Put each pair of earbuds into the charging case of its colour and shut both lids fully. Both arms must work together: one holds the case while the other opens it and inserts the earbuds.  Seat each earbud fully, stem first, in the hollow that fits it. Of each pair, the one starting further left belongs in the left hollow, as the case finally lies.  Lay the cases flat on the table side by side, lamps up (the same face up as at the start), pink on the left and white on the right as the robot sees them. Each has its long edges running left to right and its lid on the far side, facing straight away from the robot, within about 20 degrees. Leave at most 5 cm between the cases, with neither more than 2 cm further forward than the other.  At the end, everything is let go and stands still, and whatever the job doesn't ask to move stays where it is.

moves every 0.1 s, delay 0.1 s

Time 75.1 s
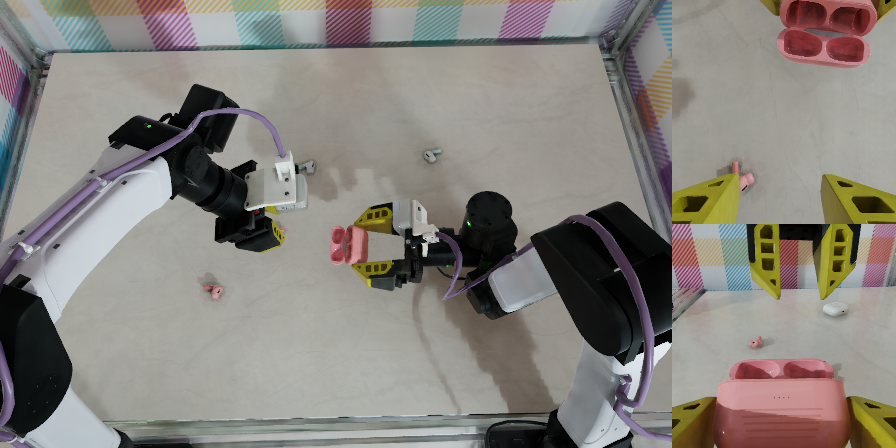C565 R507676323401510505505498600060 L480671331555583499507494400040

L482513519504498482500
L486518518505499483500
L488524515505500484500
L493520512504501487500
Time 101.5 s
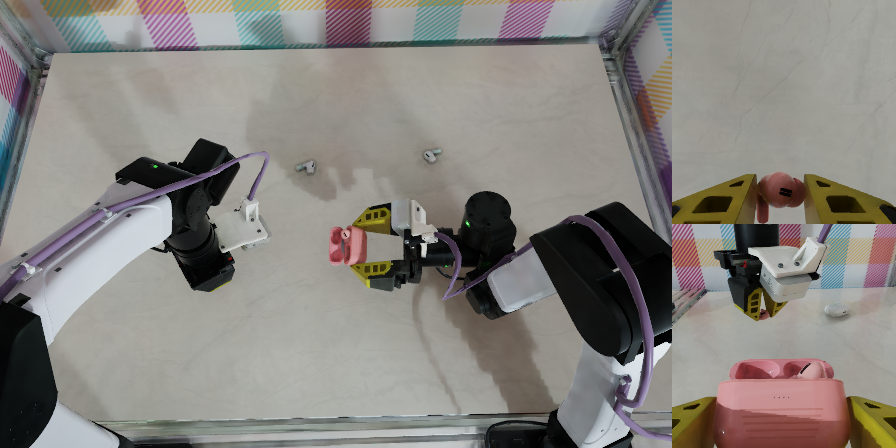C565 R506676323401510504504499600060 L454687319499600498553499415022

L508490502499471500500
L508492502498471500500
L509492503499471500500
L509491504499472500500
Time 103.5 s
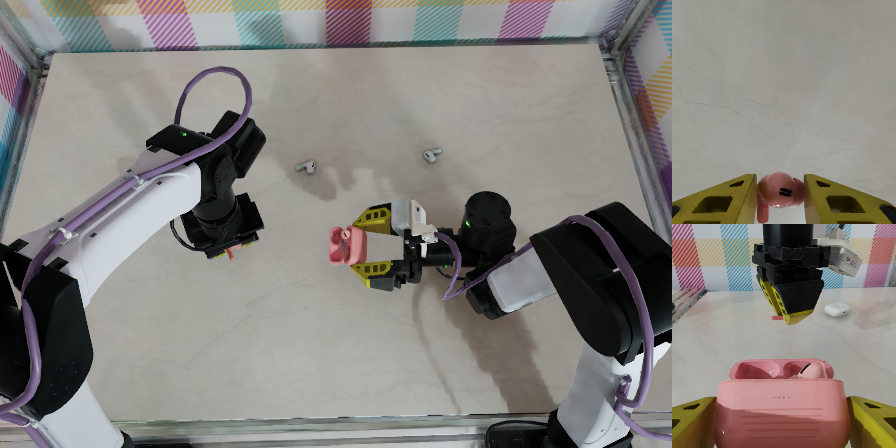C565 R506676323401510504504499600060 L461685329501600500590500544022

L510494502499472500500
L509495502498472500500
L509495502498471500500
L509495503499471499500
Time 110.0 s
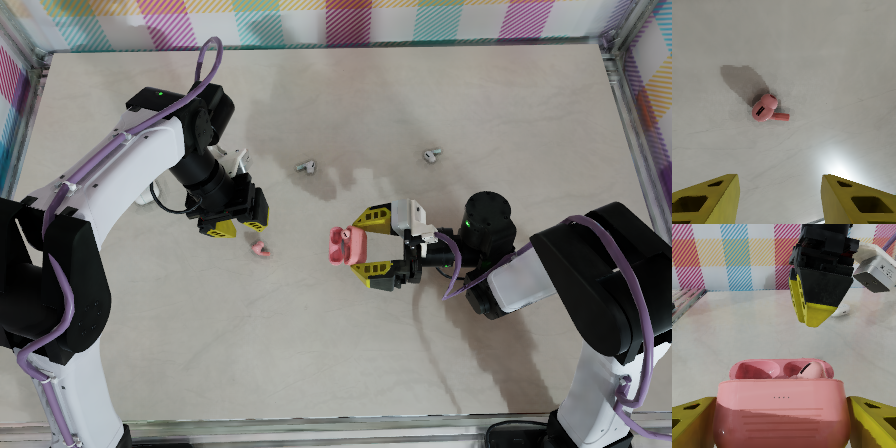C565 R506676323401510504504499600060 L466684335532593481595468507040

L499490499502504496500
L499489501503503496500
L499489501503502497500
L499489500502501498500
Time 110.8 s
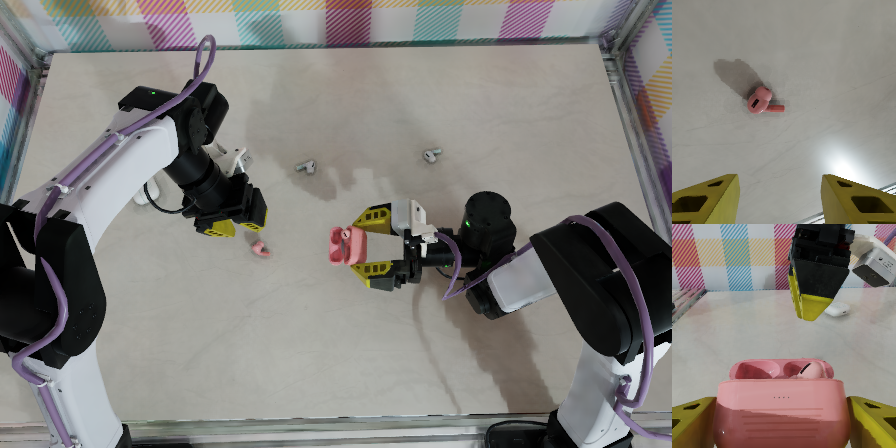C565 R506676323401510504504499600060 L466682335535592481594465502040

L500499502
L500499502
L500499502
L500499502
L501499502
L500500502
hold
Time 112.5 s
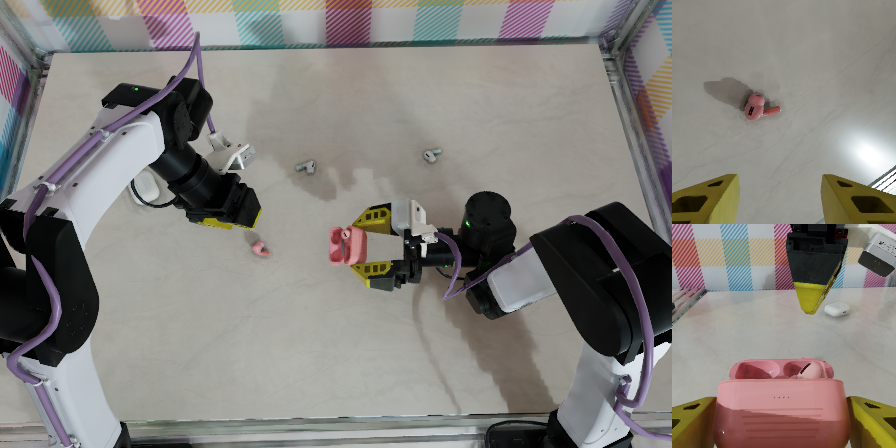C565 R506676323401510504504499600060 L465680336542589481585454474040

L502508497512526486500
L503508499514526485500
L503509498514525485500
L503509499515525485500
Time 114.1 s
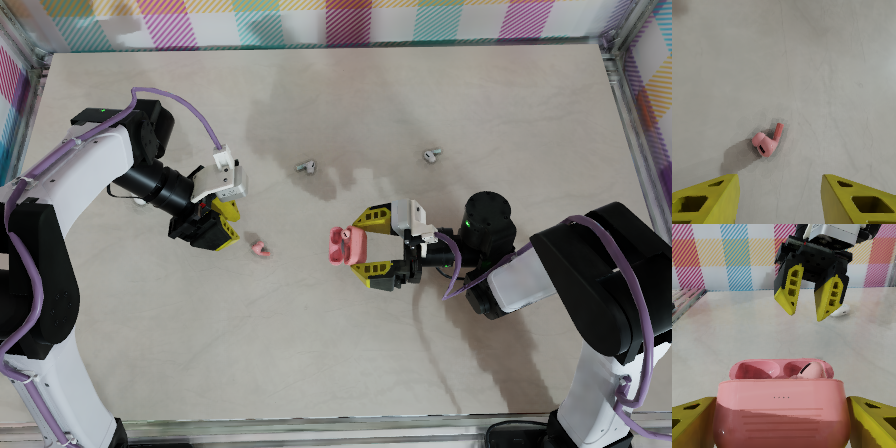C565 R506676323401510504504499600060 L463683335565574484508472404040

L505518498514515488500
L504520498511512490500
L504521498509510491500
L504524496508509491500
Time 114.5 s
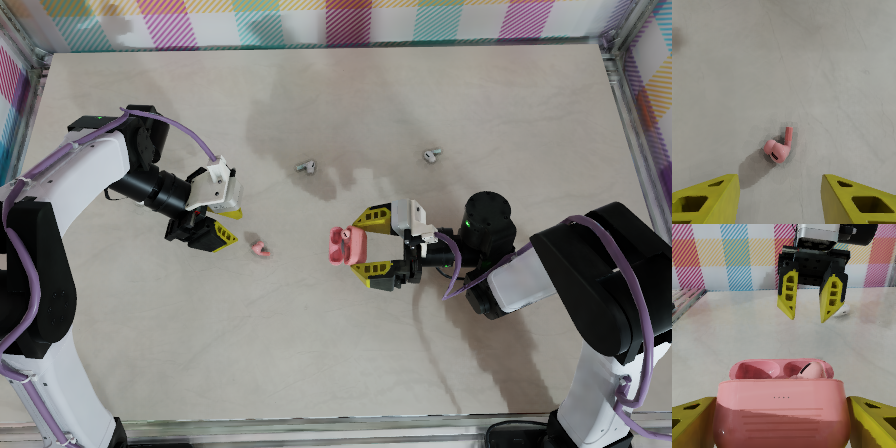C565 R506676323401510504504499600060 L463684336569571487493488401040

L503526495507509492500
L503525496505508492500
L504522496502505494500
L504519495499503495500
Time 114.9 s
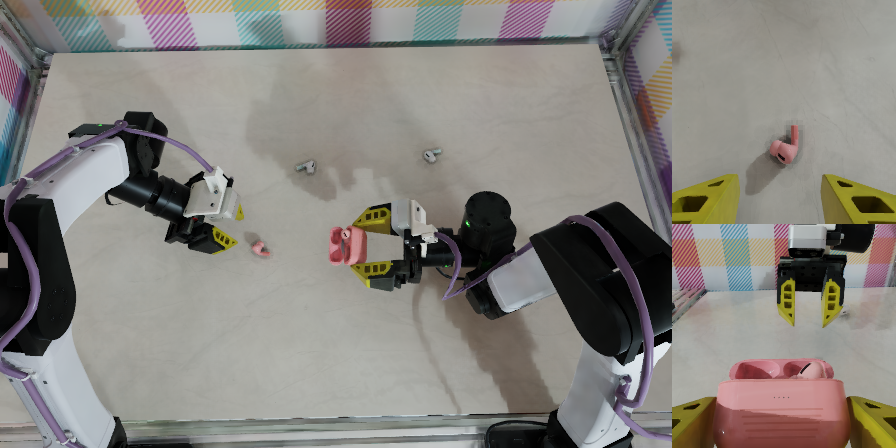C565 R506676323401510504504499600060 L463686336572569488485498401040

L504517494498502496500
L504517494497502497500
L503517493496501497500
L503515494496501498500
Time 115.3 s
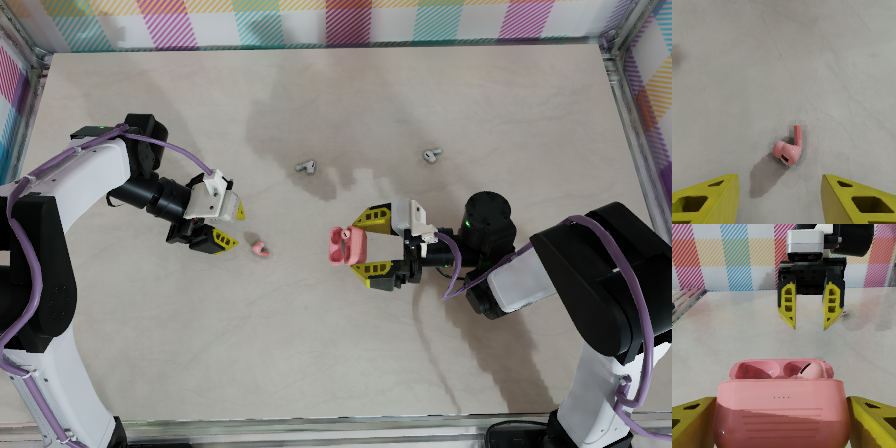C565 R506676323401510504504499600060 L463688336573568488483500401040

L502509496497500498500
L502503499
hold
hold
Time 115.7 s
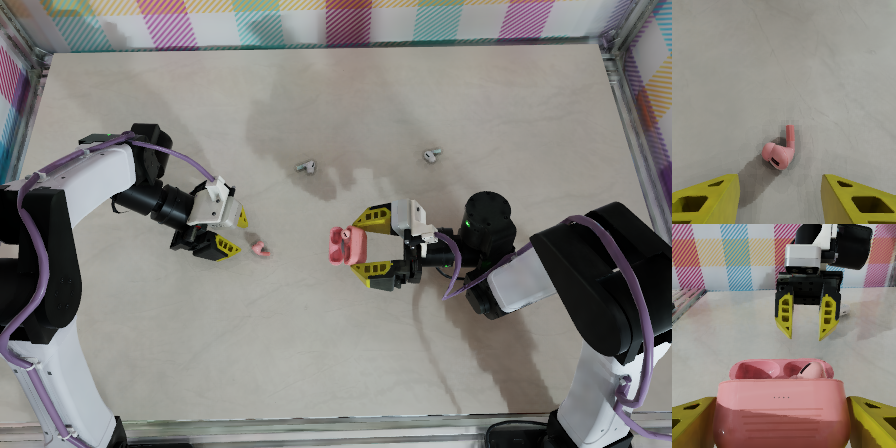C565 R506676323401510504504499600060 L464691335574566486483498401040

hold
hold
L504506499500498501500
L507512498500497501500
L509514499500496501500
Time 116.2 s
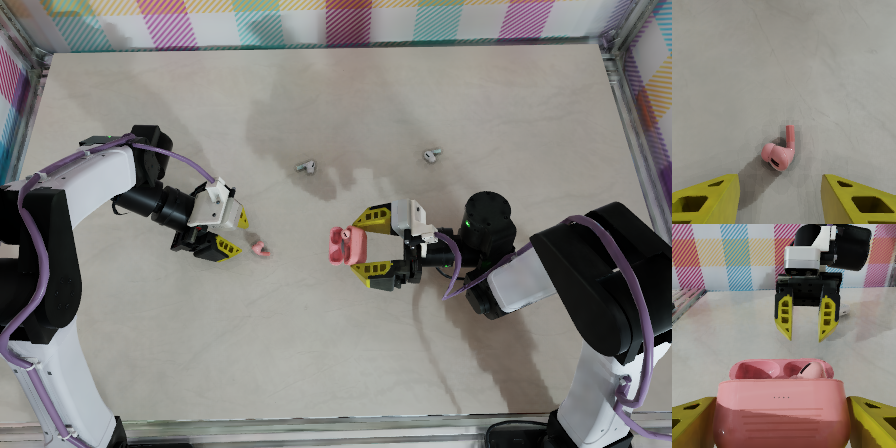C565 R506676323401510504504499600060 L464692334574565486484498401040

L510511503501495500500
L510506505501496500500
L509504505501496500500
L509503505
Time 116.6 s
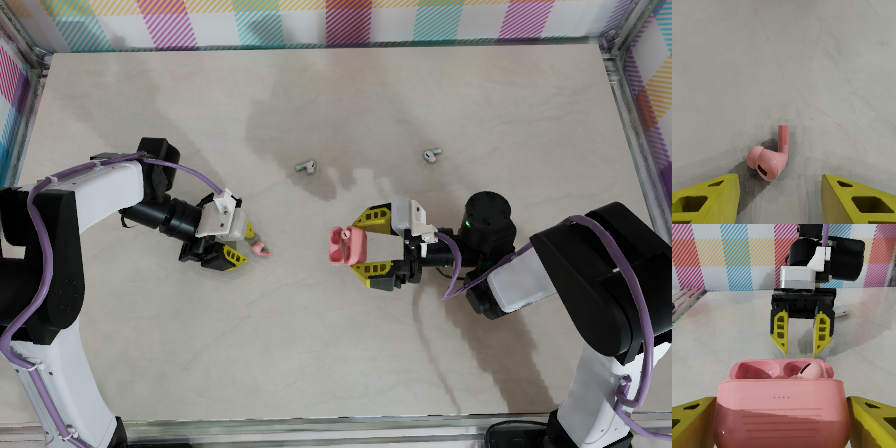C565 R506676323401510504504499600060 L465697333575566488487497401040

L509504503
L509504503
L508504503
L506503502
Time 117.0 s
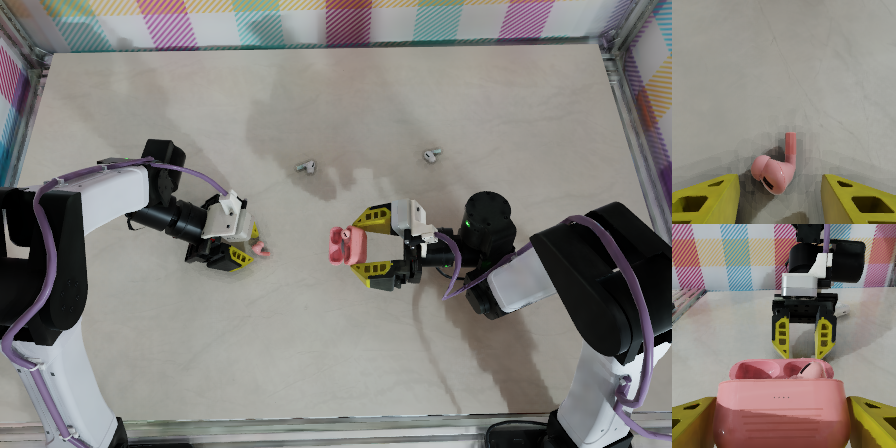C565 R506676323401510504504499600060 L467698334575566490488498401040

L505502501
L504502500
L503501500
L503501500
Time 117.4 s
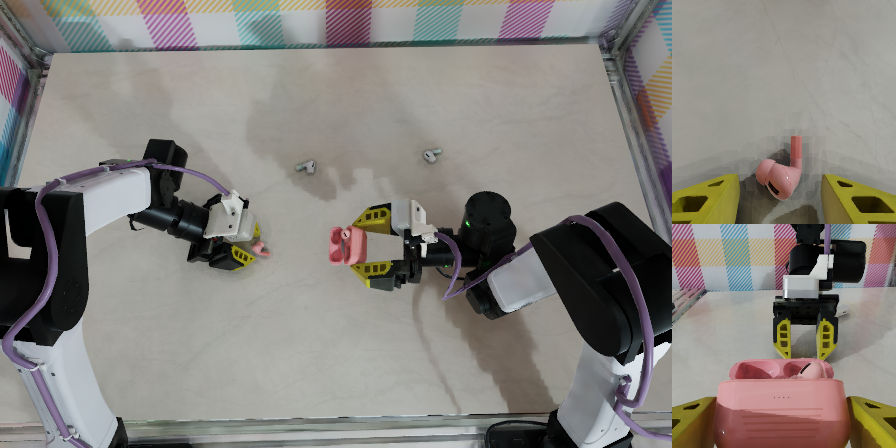C565 R506676323401510504504499600060 L468699334575566491489499401040

L503501500
L503501500
L502500500
hold
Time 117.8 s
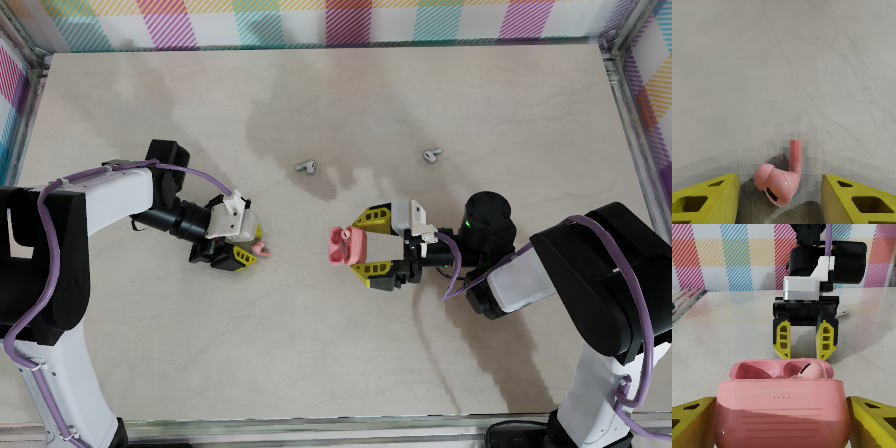C565 R506676323401510504504499600060 L468699334575566490489498401040

hold
hold
L501500500
L502500500
hold
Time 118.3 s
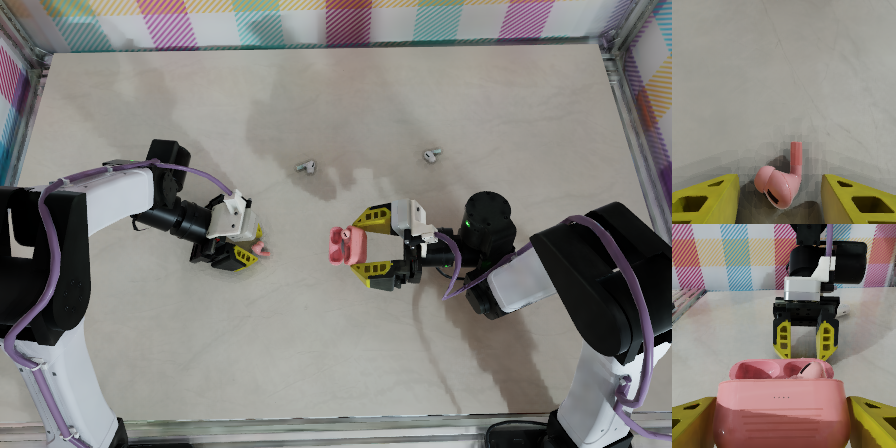C565 R506676323401510504504499600060 L469699334575566490489497401040

hold
L500500500500500500494
L500500500500500500494
L500500500500501500488
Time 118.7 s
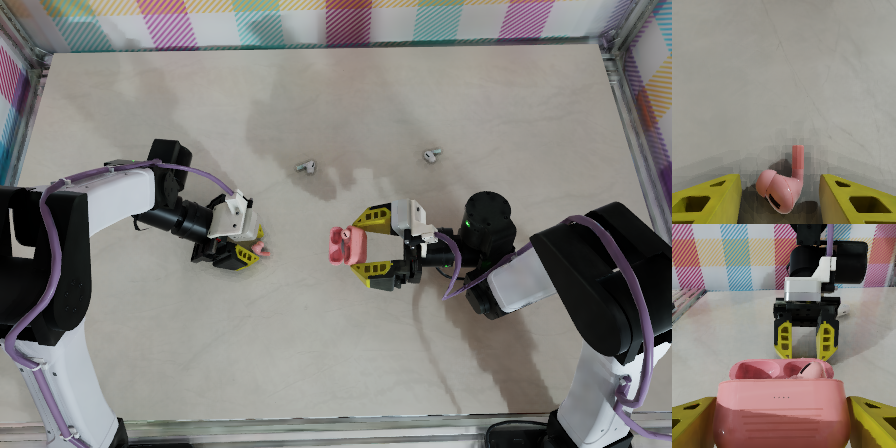C565 R506676323401510504504499600060 L469699334575566490489498401036

L500500500500501500488
L500500499500500500488
L500500500500500500488
L500499500500500500488
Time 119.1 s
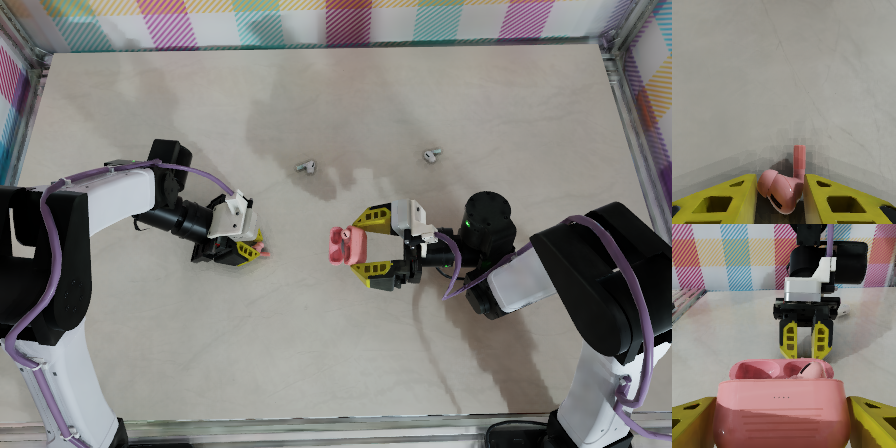C565 R506676323401510504504499600060 L469699334575566490489498401022

L500500500500500500489
L500500500500500500494
L500499500500500500494
L500499500500500500494
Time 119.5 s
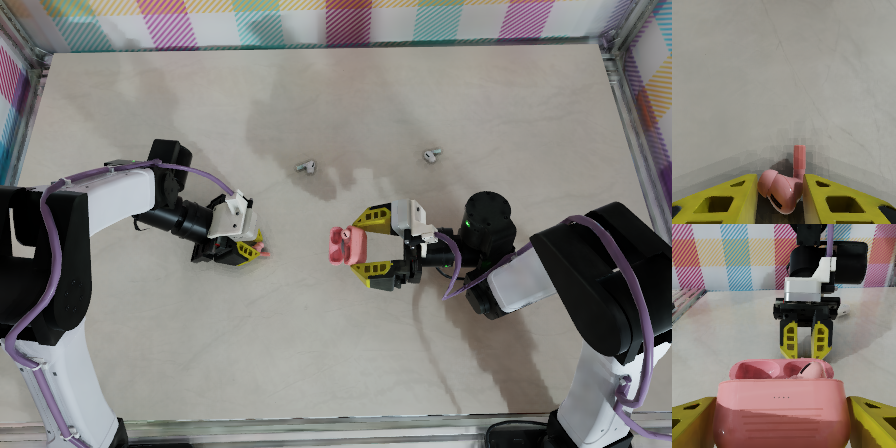C565 R506676323401510504504499600060 L469699334575566490489498401022

L500500500500500500504
L500499500
hold
L500493500
L500487500
L500476500
L500466500
L508454497499499505500
L516444494498498509500
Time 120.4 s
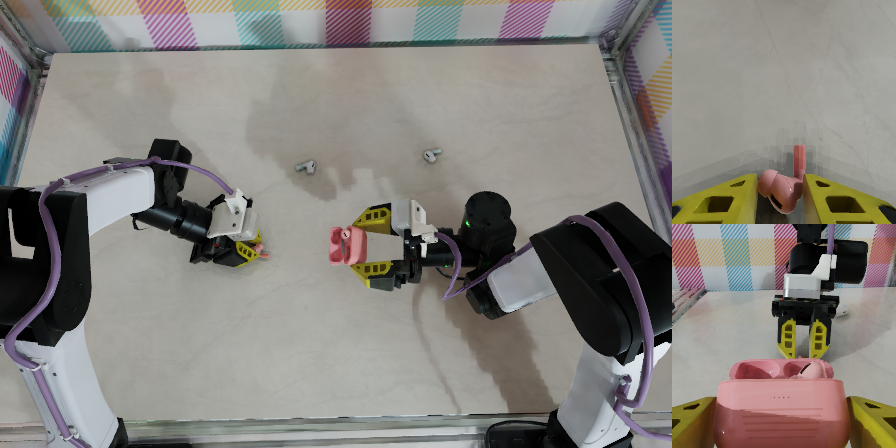C565 R506676323401510504504499600060 L469697333574566488489494401022

L525442488496495515500
L527446484494491521500
L526452481493487524500
L524454482493483525500
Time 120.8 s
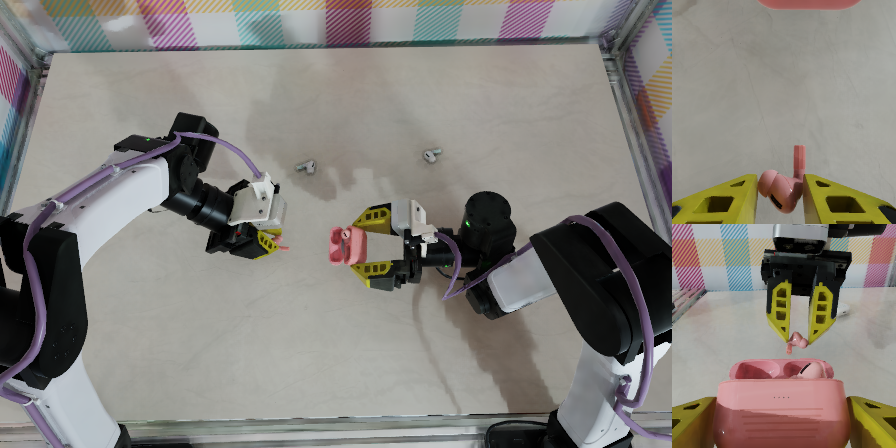C565 R506676323401510504504499600060 L480681329568572486490490401022

L523453484496479524500
L523450485499476524500
L510462493501479518500
L498474501502483512500
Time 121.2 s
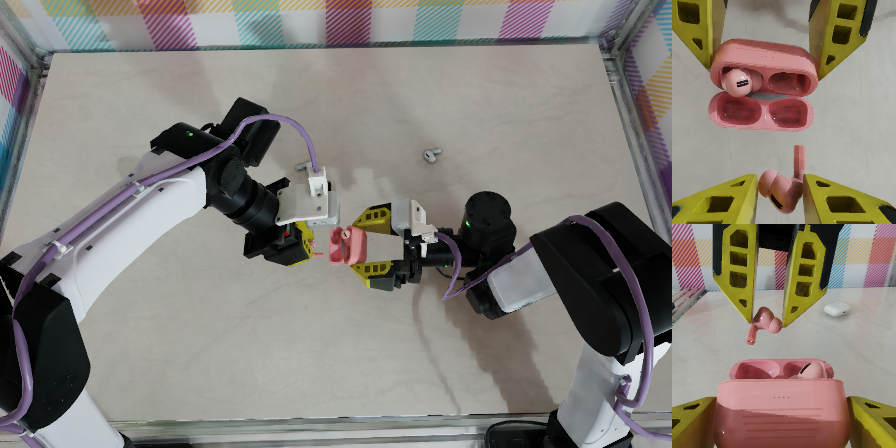C565 R506676323401510504504499600060 L494669322554583487502483401022

L493491507503489508500
L496498511505493506500
L502499511507497504500
L502498511507498503500
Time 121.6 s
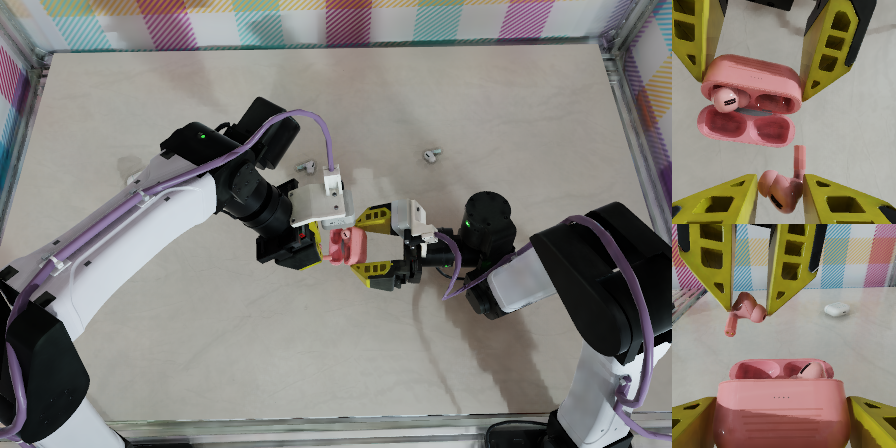C565 R506676323401510504504499600060 L495668320550586489511481403022

L505500511507499502500
L506502512507499502500
L506503513507499502500
L507504514507499502500
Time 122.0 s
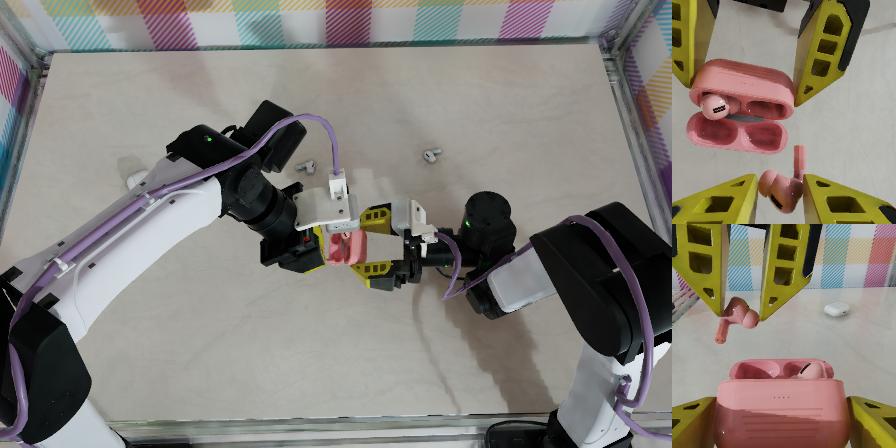C565 R506676323401510504504499600060 L497668319549586488510480402022

L508504515507499501500
L508503516508499501500
L506501516508499501500
L504499516508499501500
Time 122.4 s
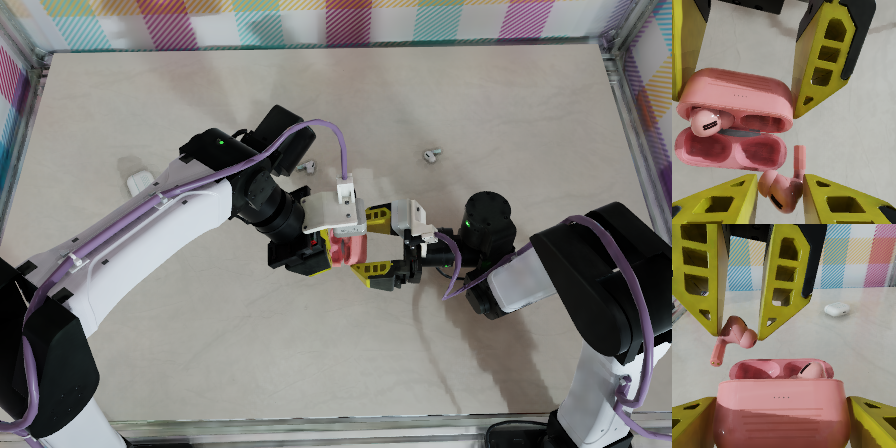C565 R506676323401510504504499600060 L498670319549586487509480402022

L502498516508498501500
L502497516508498501500
L502497516508498501500
L502497515508498501500
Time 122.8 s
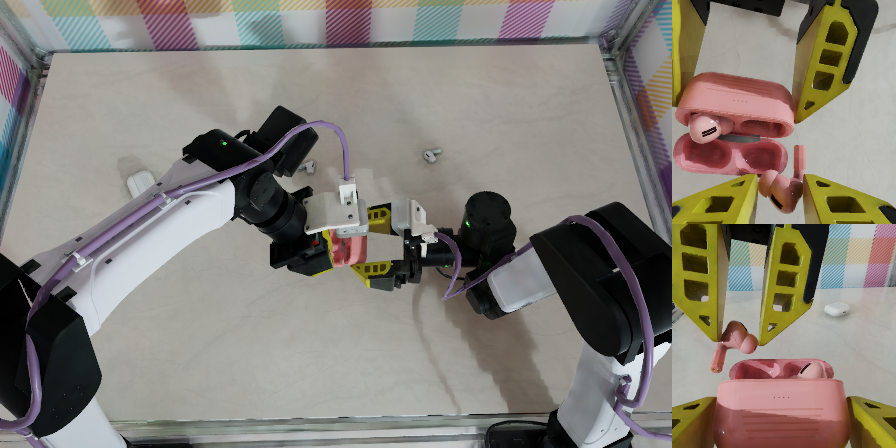C565 R506676323401510504504499600060 L499671319549586487508481402022

L502496514507498501500
L502497510505499500500
L501497506503499500500
L500499503
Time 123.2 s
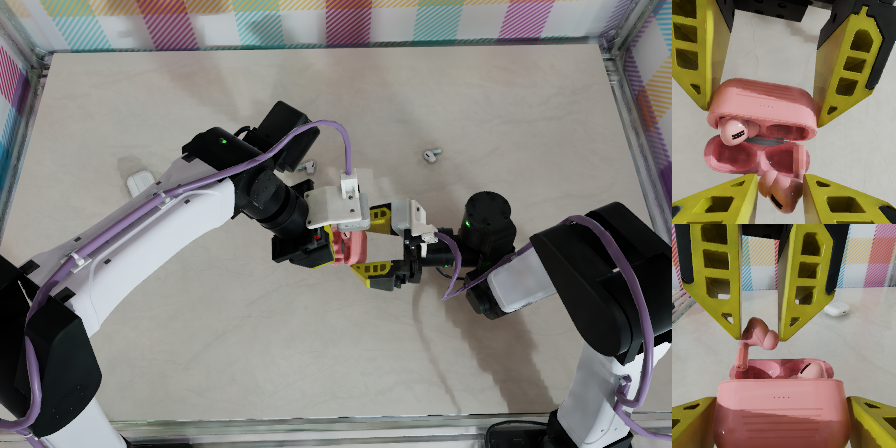C565 R506676323401510504504499600060 L499670322548587493510487401022

hold
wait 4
L502502498
L504503498499501500500
L506505497500502500500
